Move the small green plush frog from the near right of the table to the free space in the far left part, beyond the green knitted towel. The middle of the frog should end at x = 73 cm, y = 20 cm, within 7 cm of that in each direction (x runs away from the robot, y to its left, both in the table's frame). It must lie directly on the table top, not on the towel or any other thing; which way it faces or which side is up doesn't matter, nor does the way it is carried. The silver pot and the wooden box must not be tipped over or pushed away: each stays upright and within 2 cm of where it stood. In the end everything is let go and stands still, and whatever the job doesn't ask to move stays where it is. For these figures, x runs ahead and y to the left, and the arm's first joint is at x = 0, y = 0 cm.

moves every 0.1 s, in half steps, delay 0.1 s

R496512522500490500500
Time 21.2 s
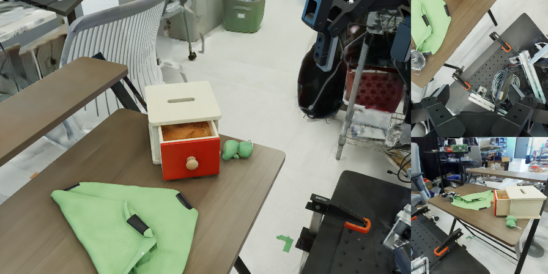C536 R542549347498600500596502527085

R493524544500480500500
R488548581500468500500
R486564599501462498500
R484580615499456497500
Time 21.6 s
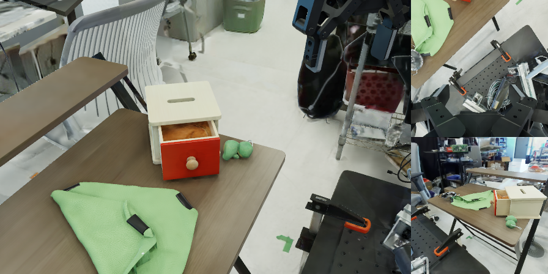C536 R541552354497600501593502537085

R482584615499454497500
R482590615499450497500
R481590612501448498500
R482594608501446498500
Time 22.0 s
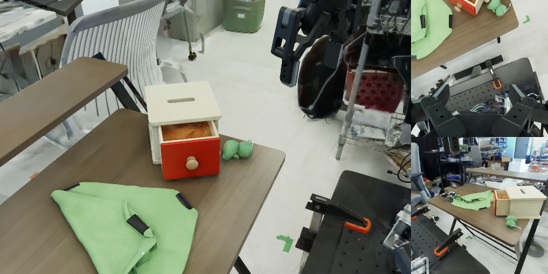C536 R537569378498600500576501565085

R481596606498448499500
R482602604499448497500
R480604601499448497500
R481608595501452498500
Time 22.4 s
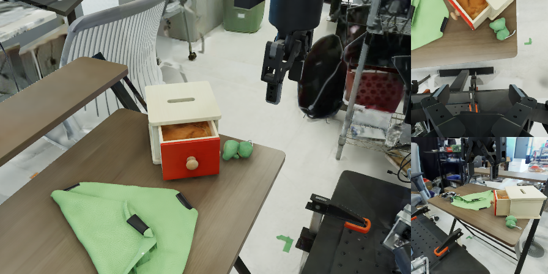C536 R533586397499600500550501587085

R479610592500454500500
R480616586500460500500
R479620582500462500500
R481616563499474497500
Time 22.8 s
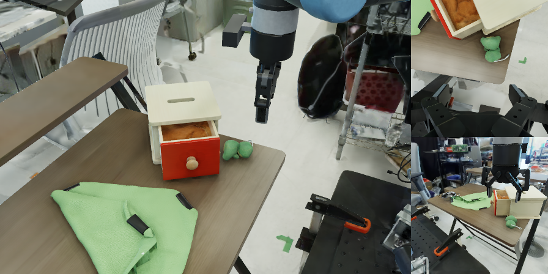C536 R529606414499600500524500597085

R484608551499482497500
R488584528498492499500
R491564514
R496532501
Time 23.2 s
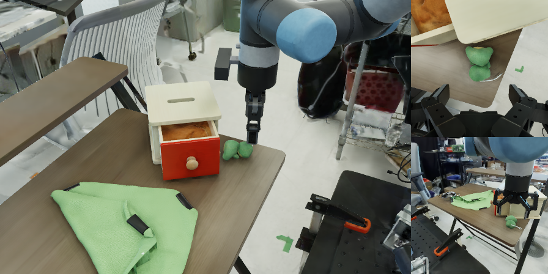C536 R526623422500600500513500599085

R500516500
hold
hold
R501502496
R501502496
R501502496
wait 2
R496514499501498498500
R492526499501494498500
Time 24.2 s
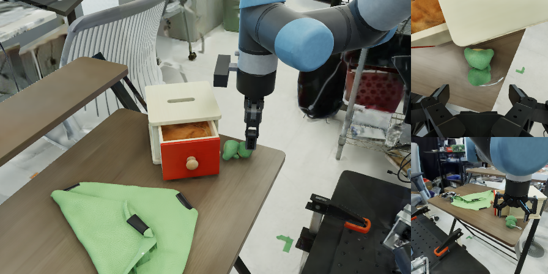C536 R526626422500600500513500599085

R489532500501492498500
R491528501500492500500
R493526502500496500460
R495526502500498500460
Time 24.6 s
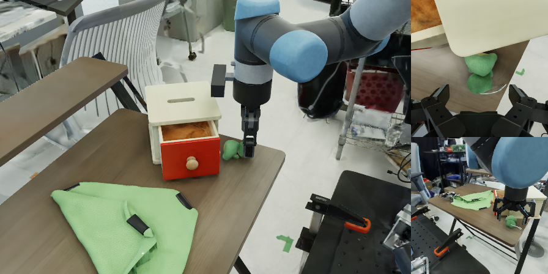C536 R525632422501600500509500600084

R496516501500500500460
R497506501502500501460
R497500501502500501460
R497500501502500501460
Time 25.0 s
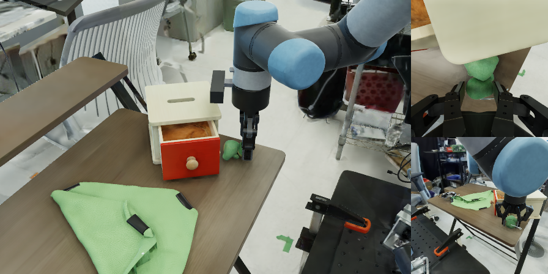C536 R524634422501600500509500600035

R497498501500500500472
R497498501500500500472
R501478498500500500472
R502456494
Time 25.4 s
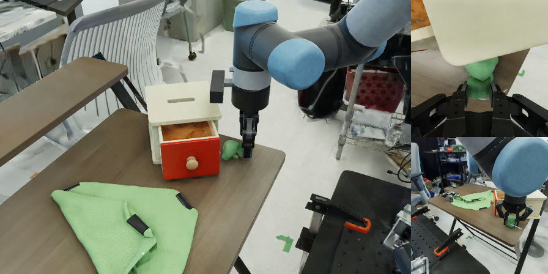C536 R524634422501600500509500600028

R505428491
R506414489
R508424490
R505442491
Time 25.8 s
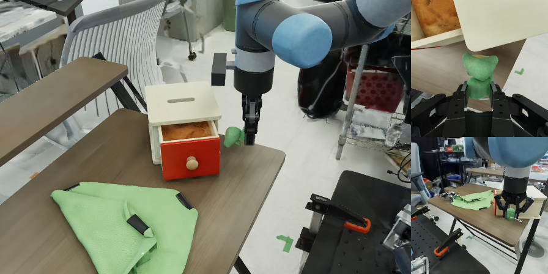C536 R525623421501600500509500600028

R503472497
R503486499
R502496501
R502496501
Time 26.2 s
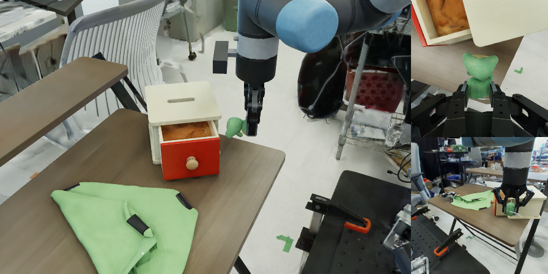C536 R525617420501600500509500600028

R501496503
R501496503
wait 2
R502476494
R504456489
R498424465
R492410446
R462424416
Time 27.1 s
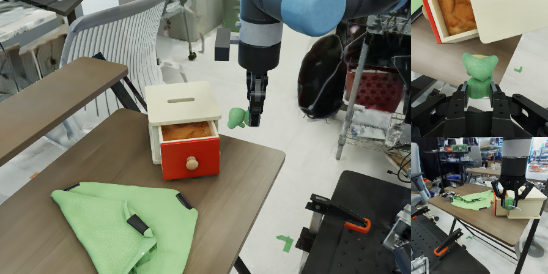C536 R525608417501600500509500600028

R439450404
R411484398
R406498402
R397512410
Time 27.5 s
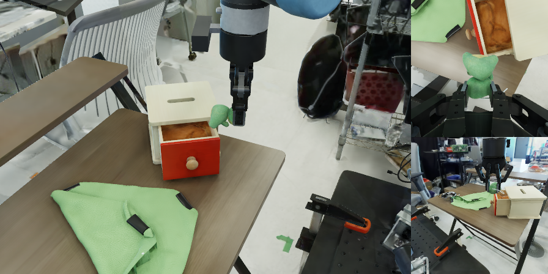C536 R514600400500600500509500600028

R395516413
R389520419
R388522421
R387524425
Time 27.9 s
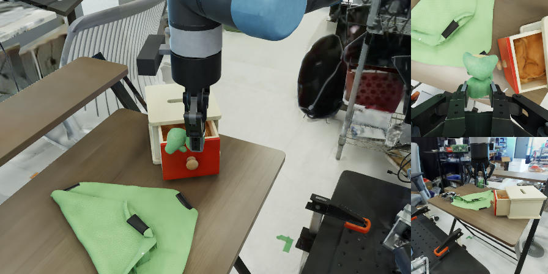C536 R495602385500600500509500600028

R387526425
R386530427
R383532428
R384536433
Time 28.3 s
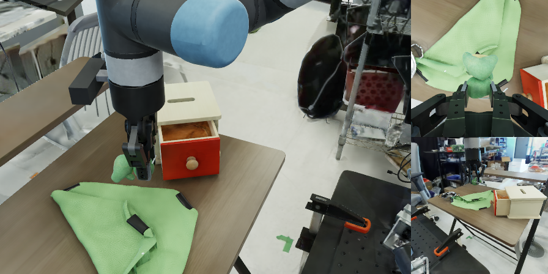C536 R477605373500600500509500600028

R384538433
R387546436
R387552436
R396564441
